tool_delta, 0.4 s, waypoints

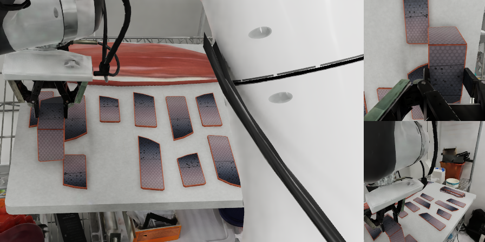R -167 621 725, 0 100 2, -99 0 -14, 48. Camera 744, 8 64 76, 99 -13 0

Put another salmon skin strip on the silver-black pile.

R515322489500503500460
